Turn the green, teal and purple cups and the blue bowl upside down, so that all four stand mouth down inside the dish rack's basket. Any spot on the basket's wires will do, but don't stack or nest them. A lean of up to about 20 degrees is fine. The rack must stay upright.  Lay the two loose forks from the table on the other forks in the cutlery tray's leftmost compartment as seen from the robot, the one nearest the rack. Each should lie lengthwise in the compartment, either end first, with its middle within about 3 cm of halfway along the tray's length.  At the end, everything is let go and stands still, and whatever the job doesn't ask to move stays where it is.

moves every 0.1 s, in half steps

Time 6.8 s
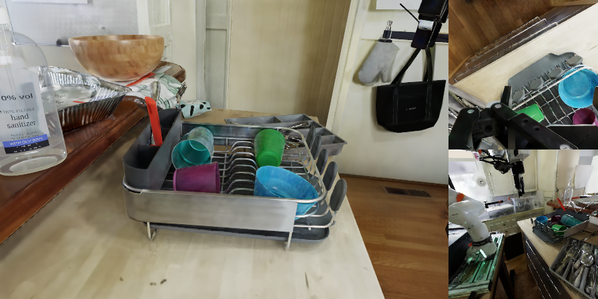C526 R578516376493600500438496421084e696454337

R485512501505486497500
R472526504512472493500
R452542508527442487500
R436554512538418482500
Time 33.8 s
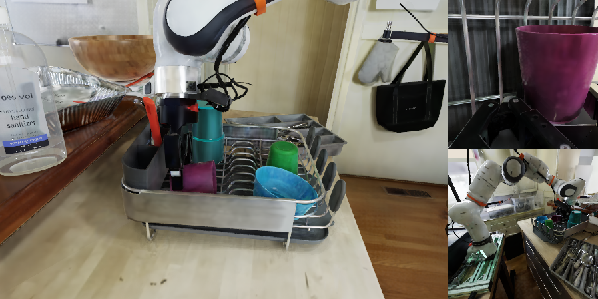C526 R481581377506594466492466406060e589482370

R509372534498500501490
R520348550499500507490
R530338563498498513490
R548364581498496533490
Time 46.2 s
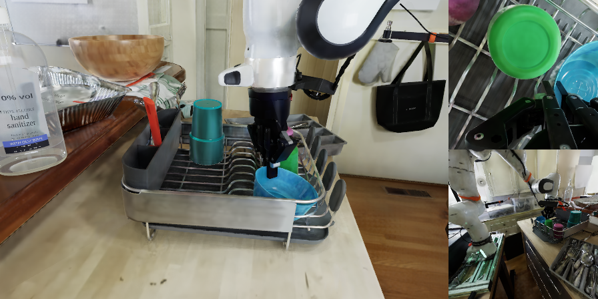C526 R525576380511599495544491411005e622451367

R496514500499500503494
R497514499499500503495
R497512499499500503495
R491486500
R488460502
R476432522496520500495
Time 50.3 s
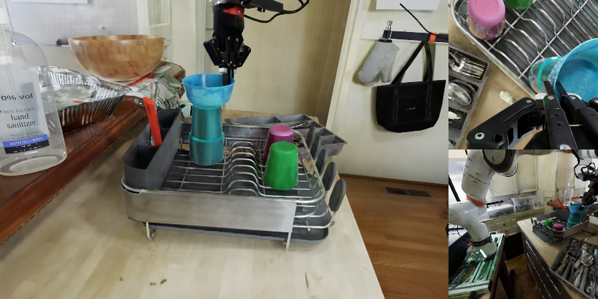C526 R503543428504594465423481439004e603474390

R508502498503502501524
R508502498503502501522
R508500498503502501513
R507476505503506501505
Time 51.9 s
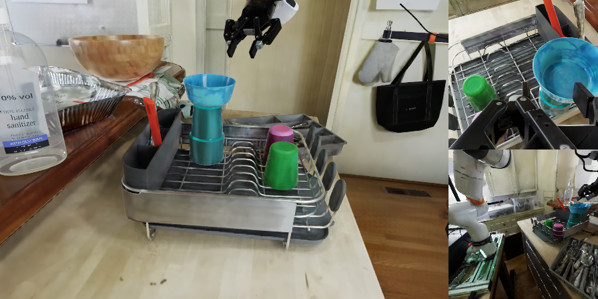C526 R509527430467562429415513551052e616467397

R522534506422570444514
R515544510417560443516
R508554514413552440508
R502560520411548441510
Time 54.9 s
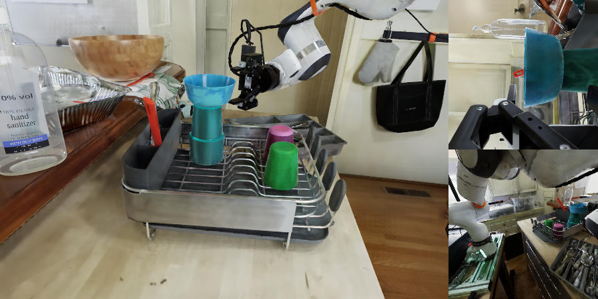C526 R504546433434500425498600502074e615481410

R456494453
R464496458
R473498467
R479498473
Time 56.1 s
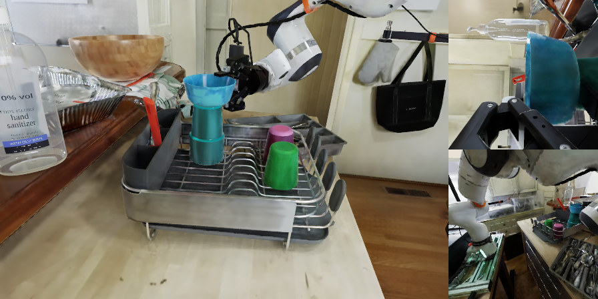C526 R495546424434501425499600503057e612479406

R501500502499500498460
R500500500499500498460
R500500500500500500460
R502500499500498500460
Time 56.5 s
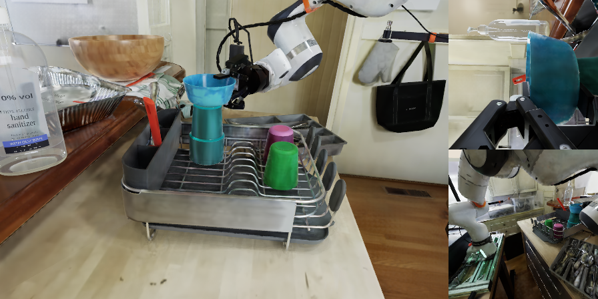C526 R495545424434501425499600502048e612479406

R509478500507498505460
R518456499512500509490
R532450480542500532490
R546452459570500553490
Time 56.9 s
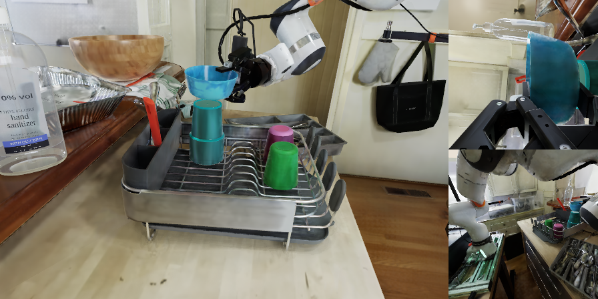C526 R496540424433503426491599512048e614475404

R550466437594498569490
R551476422604496575490
R540494410611492579490
R529510407614488577490
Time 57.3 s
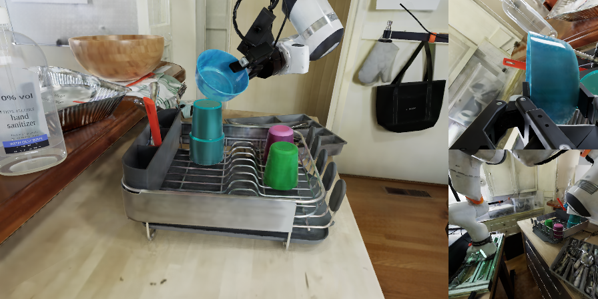C526 R501536417431512429461577551048e620463396

R514526404616484576490
R503534405615480574490
R495536407615476574490
R491536412615474574490
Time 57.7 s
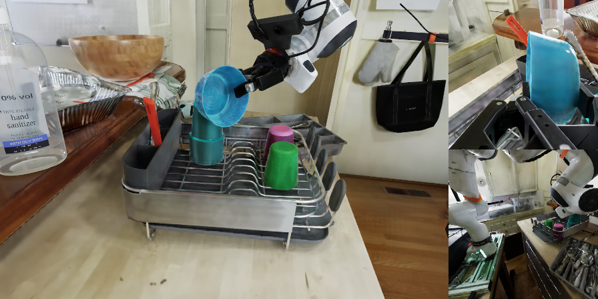C526 R501542401429528435435510575048e625455384

R487534414615470574490
R487532416614468572490
R485528417615464570490
R483526418615460565490
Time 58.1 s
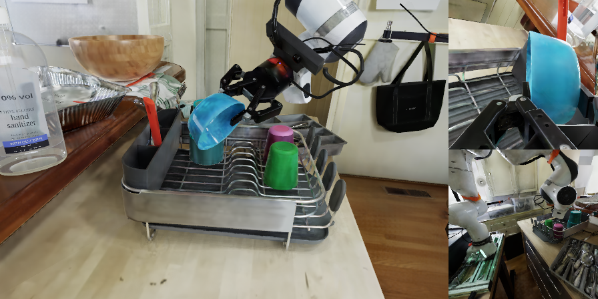C526 R499549388428539443432447550048e626451376

R475530416616458562490
R465534414616456562490
R446548418602458554490
R431562424588460545490
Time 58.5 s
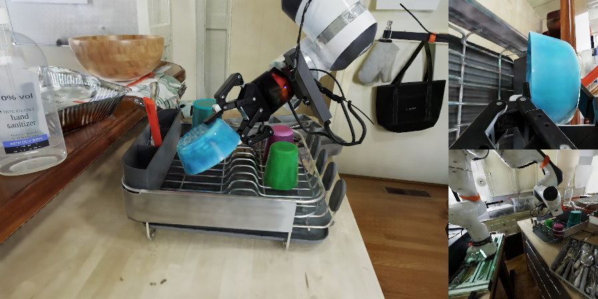C526 R495556375426548453446416497048e625450370

R438568449559472529490
R446572477534482520490
R453552501517490514490
R457530509507494510490
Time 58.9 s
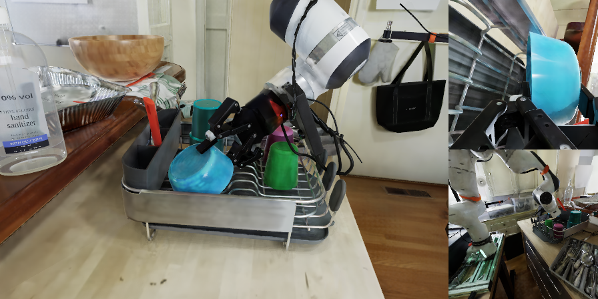C526 R493564369427551455454414477048e620453370

R459512509505496509490
R462498509502498508490
R464494508502498508490
R465496507502498508490
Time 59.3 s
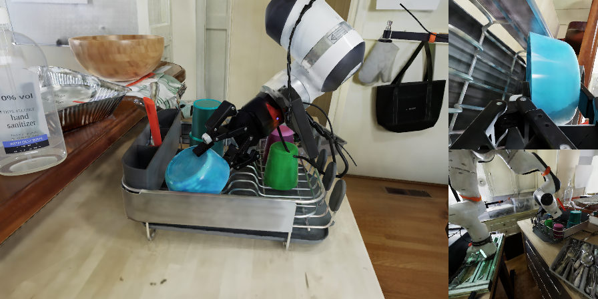C526 R491566370426551455455414475048e618454371

R472498506501498506490
R481504503
R488504499
R495502496
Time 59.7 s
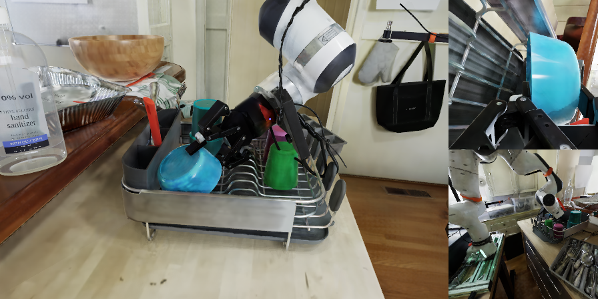C526 R488566371426550456457413474048e616455372

R499498494
R503494494
R504494495
R506494499
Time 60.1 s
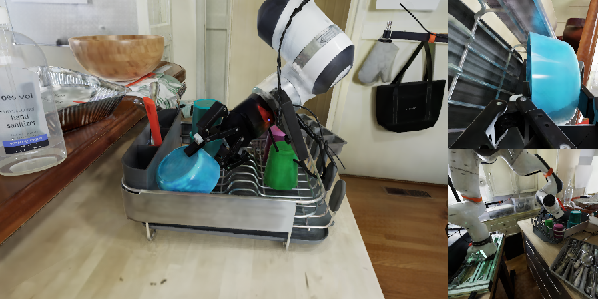C526 R487566370426550455457413475048e616456372

R504494500
R504496500
R506496499
R506496499
R506496499
R506496499
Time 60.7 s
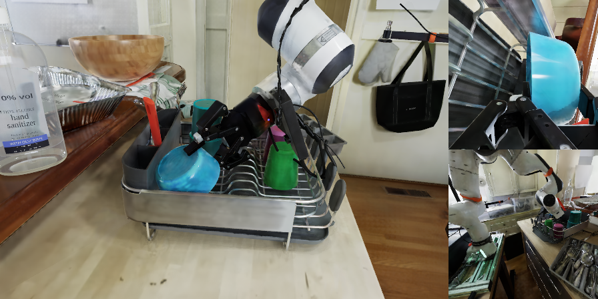C526 R487566371426549455458413475048e616456372

R506498499
R506500499
R506502499
hold
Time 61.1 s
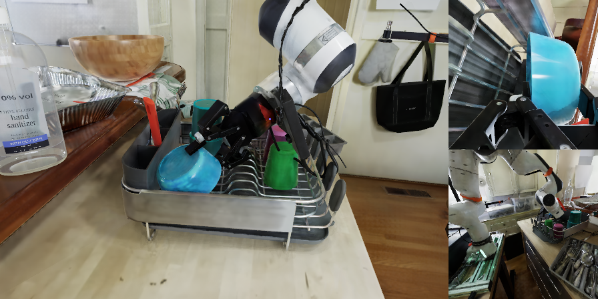C526 R488566370426549455458413474048e616455372

hold
hold
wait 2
R498514501500504500490
R498528501500506500490
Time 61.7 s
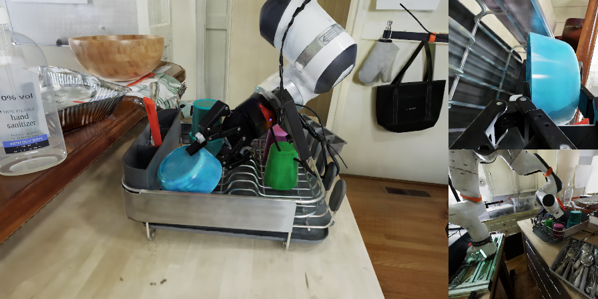C526 R488566371425549455457413476048e616455372

R498540501
R497548499
R494544501
R491536500
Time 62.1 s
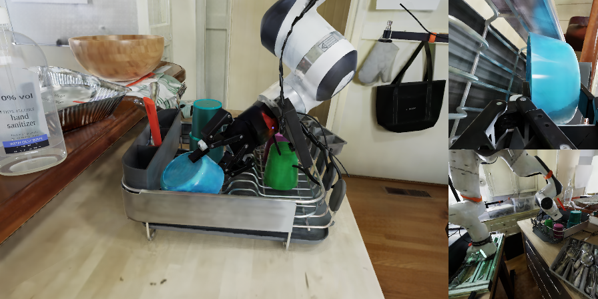C526 R489570370424549456457413477048e615456372

R489524501
R488516502
R488510502505500497514
R488508502508500493507
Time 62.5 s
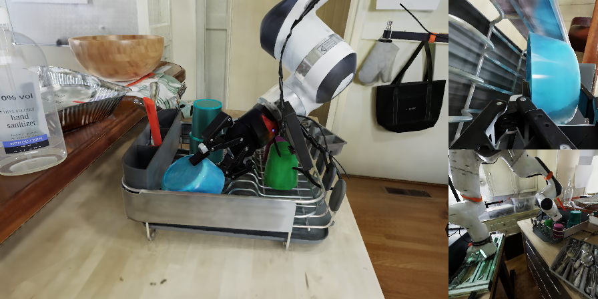C526 R490571370425549456457413477048e615456372

R488512504511500487514
R491514505515500481508
R494516506517500473512
R496518505519502467507
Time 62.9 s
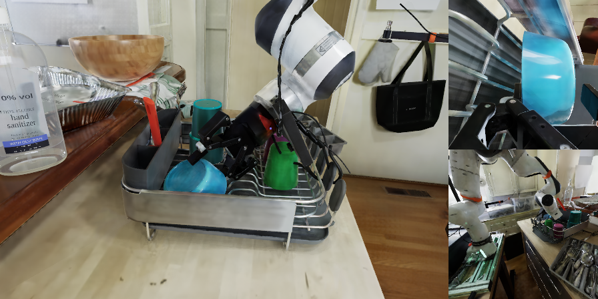C526 R490573370430558459449419471067e614456371

R498516508519502467512
R499514510518502470507
R506506515516504475507
R510500519514504479500
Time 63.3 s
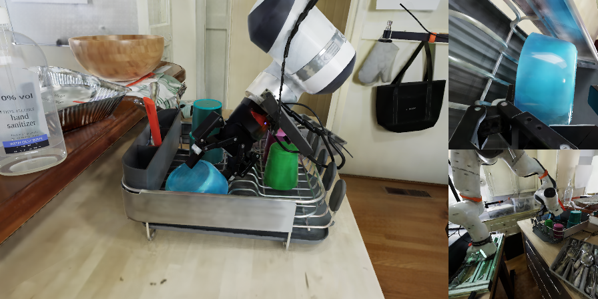C526 R491575371439571464439429465078e614456368

R513476520509504488500
R516456521507504492500
R525434546512496498500
R535420570517490502500
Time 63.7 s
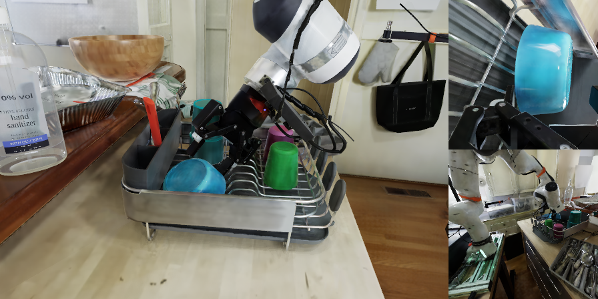C526 R491569375441574467437433461079e617454367

R548424601523480505500
R557434626530472509500
R565454645537464510500
R564472652542458511500
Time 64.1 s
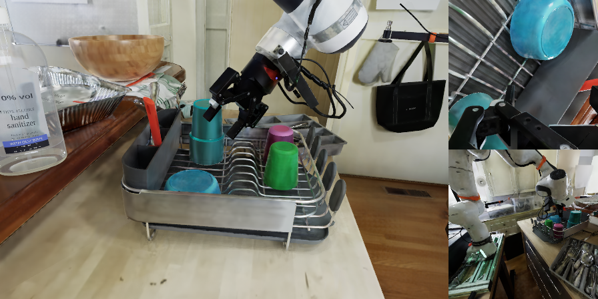C526 R498559395441576471446437444079e625450368

R564484652545456512490
R559488650545454512490
R550490651547452511473
R540488654547450511480
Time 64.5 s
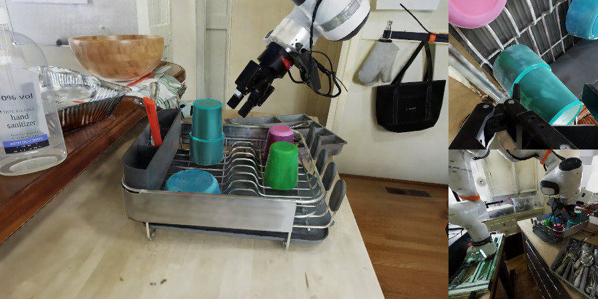C526 R508557418442578476464449422062e628450373

R494510644547450511462
R453536635546452509472
R402570608540458506461
R365596587533464502470
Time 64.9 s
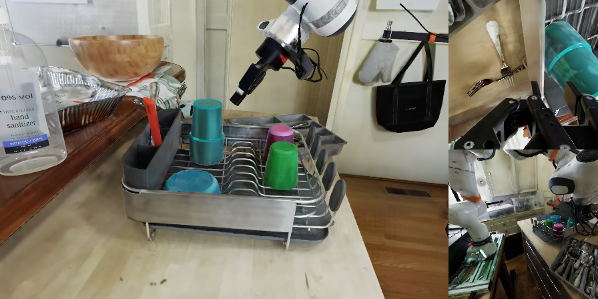C526 R507557435442579481482464408030e625453378

R346610577529468503469
R333612574530470504478
R329610575529472507487
R330606576529474507500
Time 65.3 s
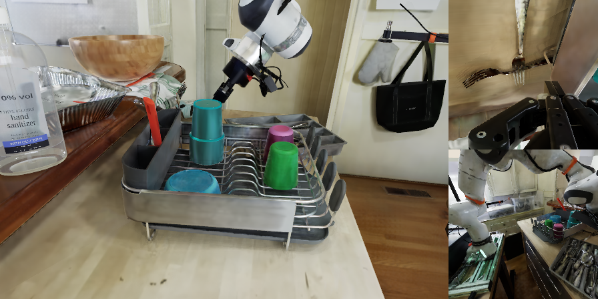C526 R486572443444581481499477403000e606470389

R338598574529476507500
R346592572527478508500
R374584557520484507500
R399576541515488506500
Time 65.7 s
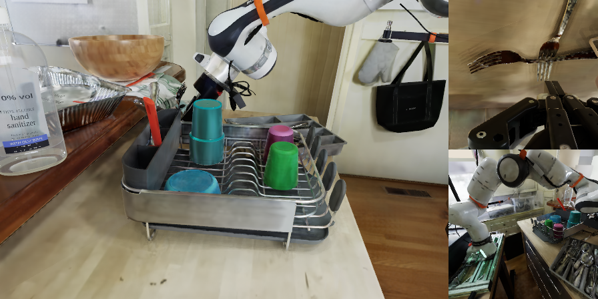C526 R470583449444582484508487401000e595488394

R435554531509492504500
R458532523505496502500
R475514521
R484506516
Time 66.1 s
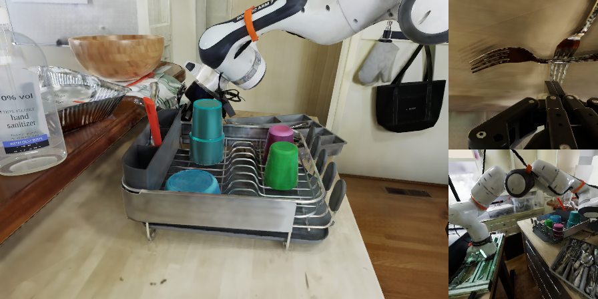C526 R462589451443581485511489401000e591499396

R490506515
R493510513
R495512512
R496510509
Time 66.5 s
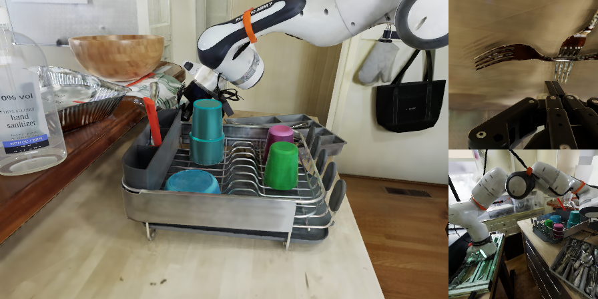C526 R461589452444581486511490401000e590501396

R498504505
hold
hold
R503496501
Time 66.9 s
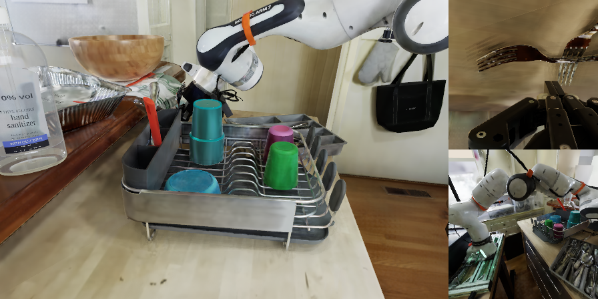C526 R461590453444581486511490401000e590503396

hold
hold
hold
R501498497
R501498497
R501498497
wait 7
R490514494491496505500
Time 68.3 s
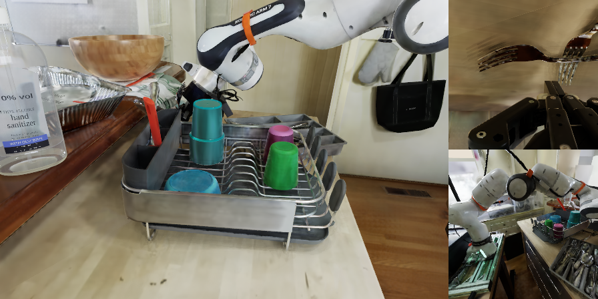C526 R461590453444581486511490401000e590503397

R480532493483492507500
R472542495486492508500
R466552505491494509500
R465548507498498508500
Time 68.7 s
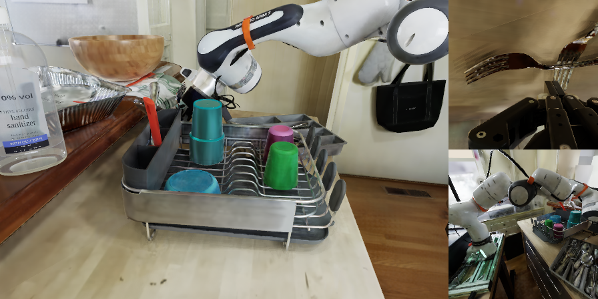C526 R460594451444580478514483403000e590509399

R469538505499498507500
R472528504501498506500
R475522504
R480516504
